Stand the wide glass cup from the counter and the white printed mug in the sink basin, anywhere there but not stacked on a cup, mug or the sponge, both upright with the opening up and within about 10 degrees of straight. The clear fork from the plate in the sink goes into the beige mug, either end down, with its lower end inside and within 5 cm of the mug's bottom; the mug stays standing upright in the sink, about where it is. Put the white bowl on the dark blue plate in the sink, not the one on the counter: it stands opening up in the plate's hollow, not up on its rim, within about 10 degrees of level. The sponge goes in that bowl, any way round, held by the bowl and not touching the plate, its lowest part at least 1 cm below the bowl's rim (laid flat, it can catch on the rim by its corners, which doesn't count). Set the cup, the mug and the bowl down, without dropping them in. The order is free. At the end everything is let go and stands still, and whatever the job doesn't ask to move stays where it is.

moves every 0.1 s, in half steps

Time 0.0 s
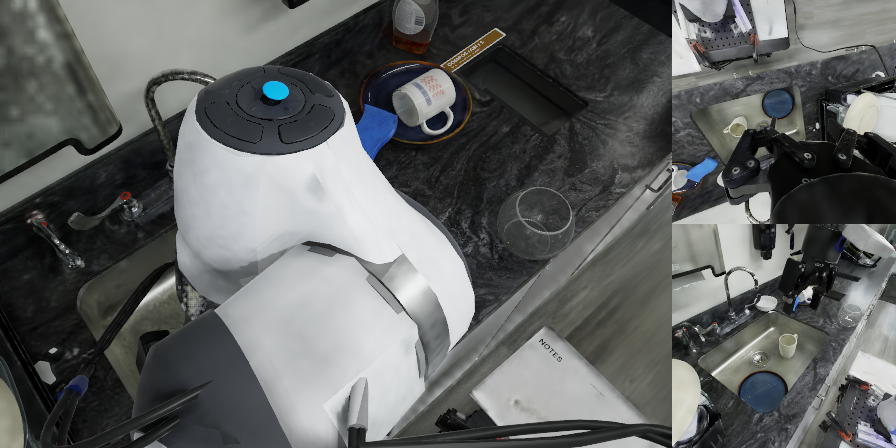C559 R472633289478597492412477458087e580567219

R492530509497510499460
R486560517496520499460
R472610532491542497460
R462646541486560496460
R458668546482576495464
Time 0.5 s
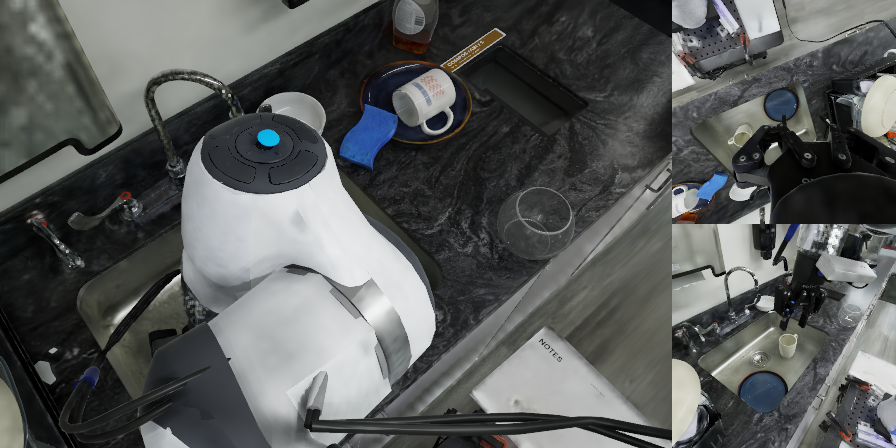C559 R469648293477597493405476478052e575565223

R456676549479584494473
R458670546477590494482
R457662545477592494491
R457656543475592495500
R457654543475592495500
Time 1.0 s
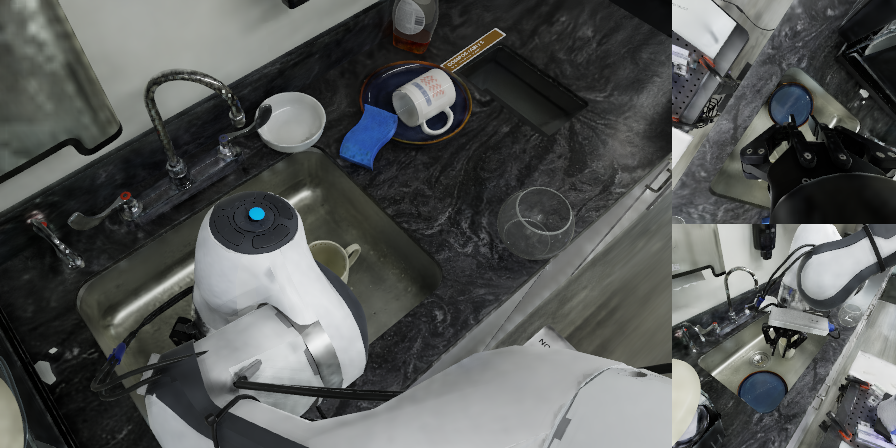C559 R463677301477597493406480529029e559561235

R457658543475592495500
R455662543475592495500
R452670542475592495500
R446676544474592496500
R448680541476584497500
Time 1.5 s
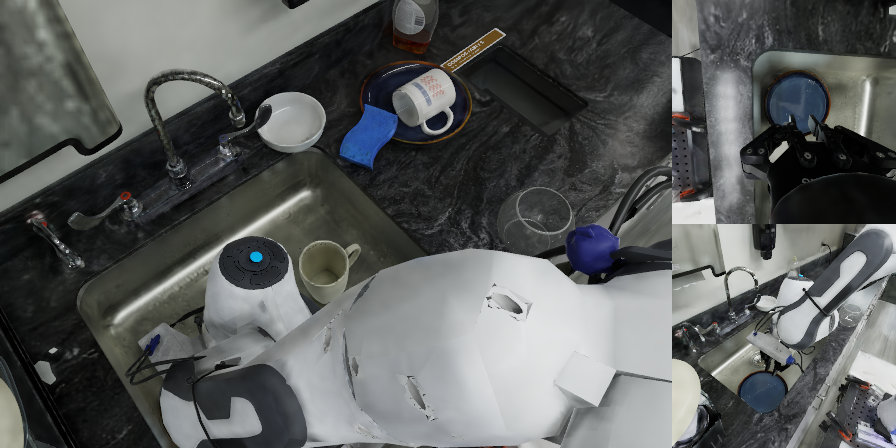C559 R458710308476597493442492581029e539566263

R450680541478574496500
R460660533484554496500
R468640525491536499500
R472590517496520499500
R477548513498512501500
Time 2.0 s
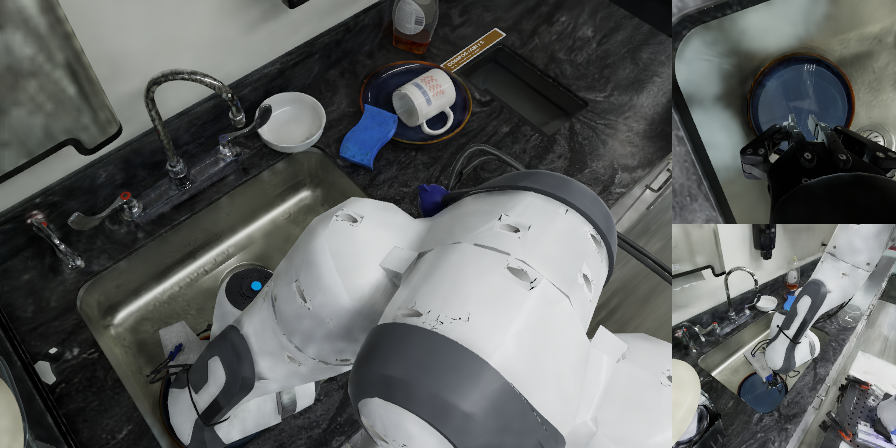C559 R455736311477597491466501594029e524581284

R479514513501508502500
R483496512501506502500
R486492510
R490494507
R493496504
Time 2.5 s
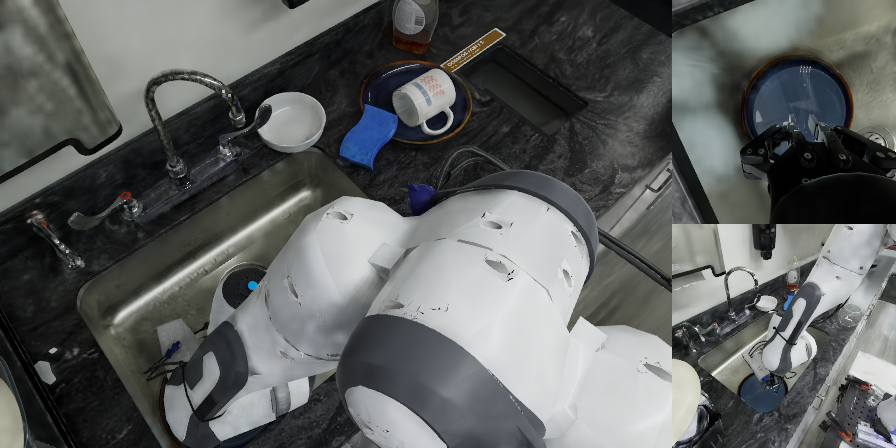C559 R452737312476597492468500595029e522583285

hold
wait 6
R498504501
R496508501
R494512502500502500500
R492518502
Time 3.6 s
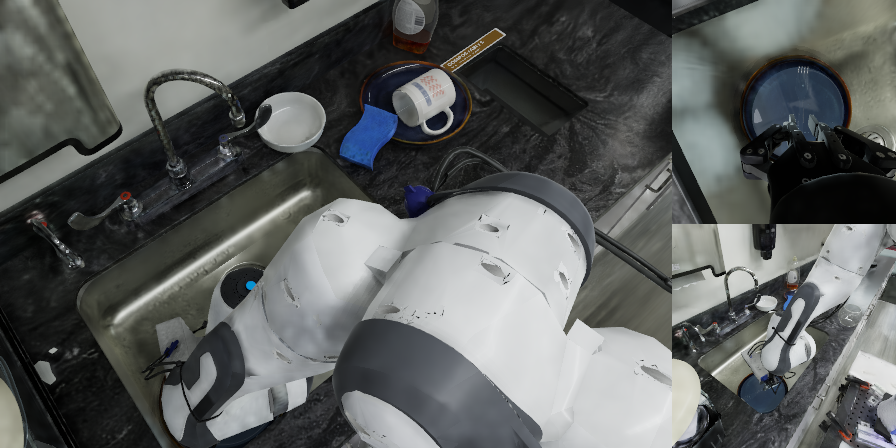C559 R452737313476597492470500595029e522583285

R489522504
R489522504
R491524505
R493526504
R493526504
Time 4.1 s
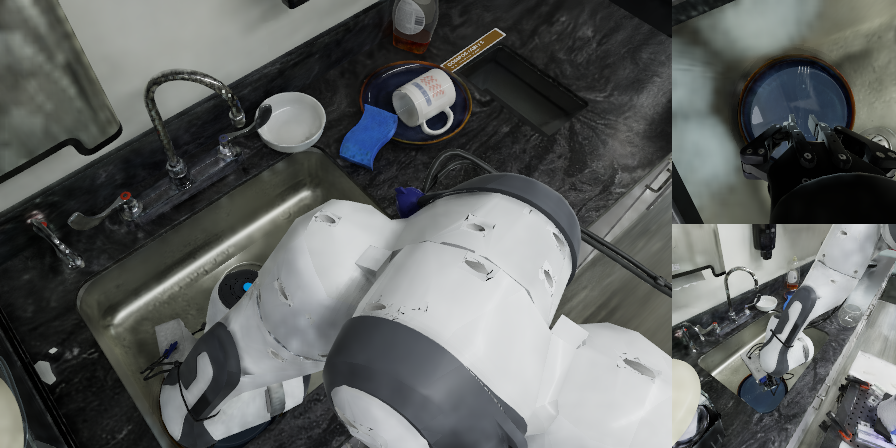C559 R451740313476597491470501595029e520585286

R493526504
R493526504
R495526506
R495526506
R495528506
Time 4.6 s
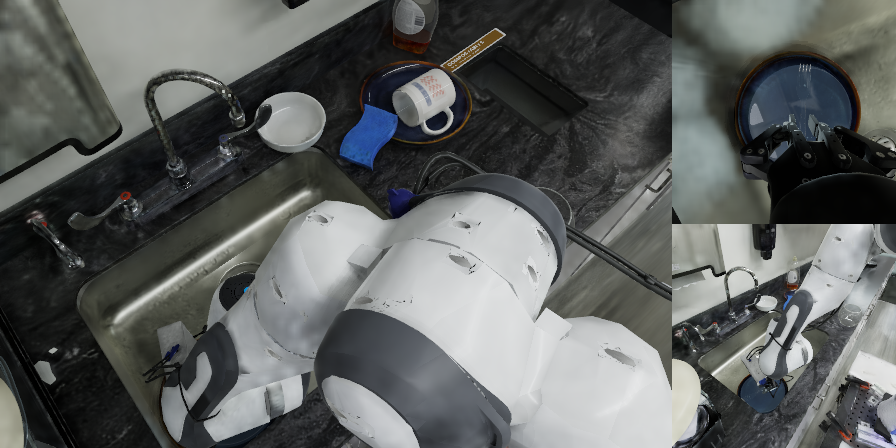C559 R451743313476597491471501596029e519587288

R495528506
R495528506
R495526506
R495526506
R495526506
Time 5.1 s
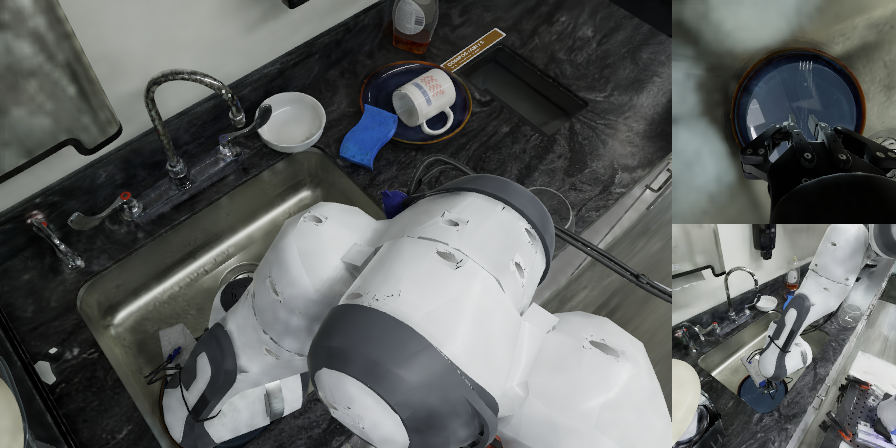C559 R451745313476597491471502596029e518589289

R495532506
R500500500500500500500
hold
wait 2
R500498500500498500470
R500498500500498500470
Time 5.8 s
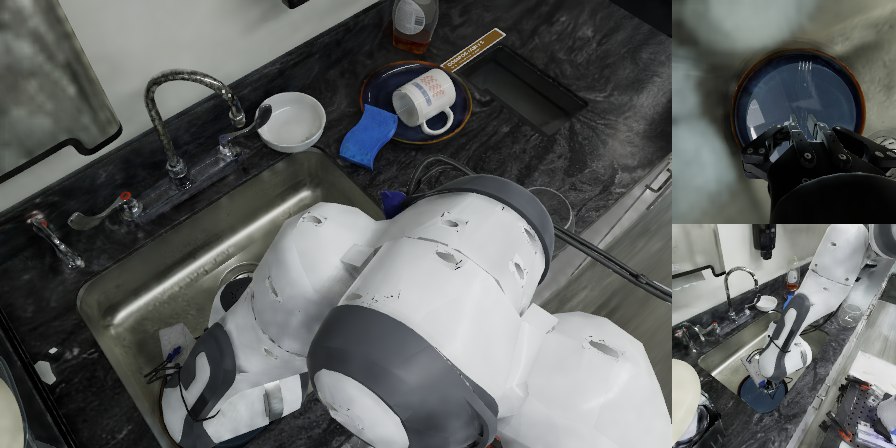C559 R451745313476597491472502596022e518589289

R502498499500498500473
R502498499500498500483
R502498499500498500489
R502498499500498500489
R502478499500498500489
R502458499
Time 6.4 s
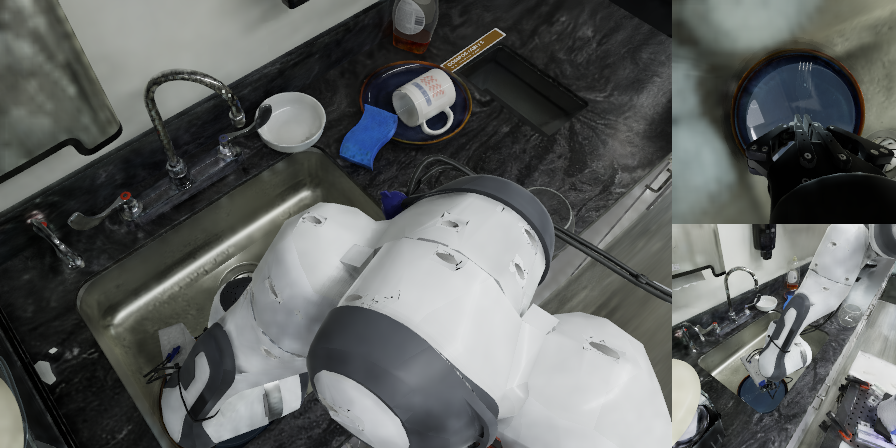C559 R451745313476597492472501596011e518589289

R502430499
R505408496
R508422493
R514446490
R517474486
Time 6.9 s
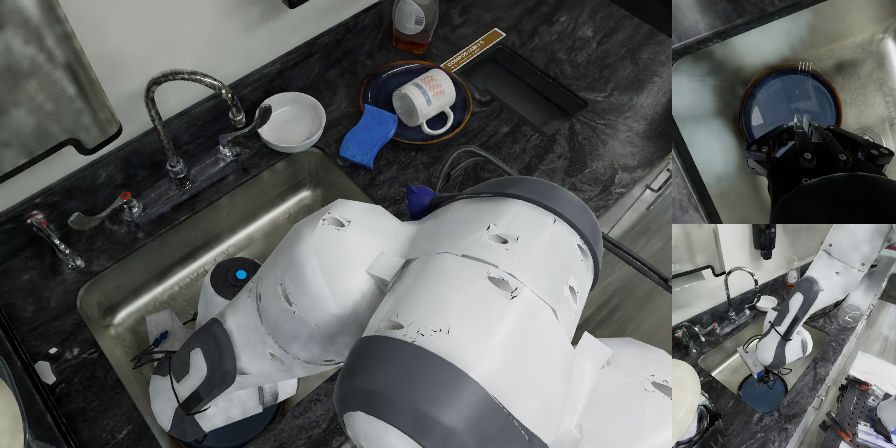C559 R449733314475596492470500595011e522581282

R517492486
R515500489
R510498493
R505496496
R500494500
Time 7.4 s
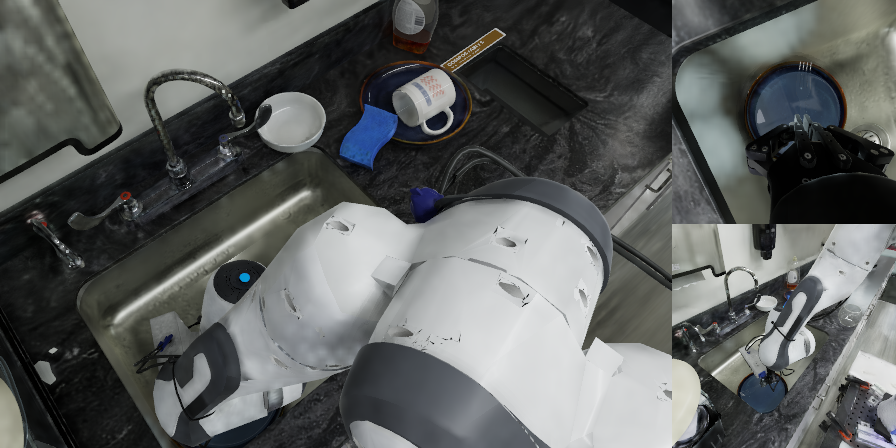C559 R451733313476597491471502596011e523580281

R498494501
hold
hold
hold
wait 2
R519482519504498492490
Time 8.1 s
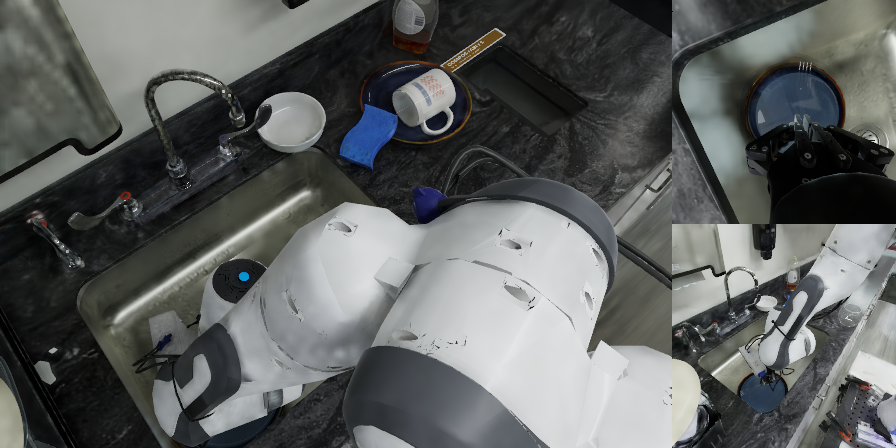C559 R451732313477597491471502596011e523579280

R535462537508496485490
R560426567516490470490
R577396587523486459490
R588378601530482447490
R589372606534480441490
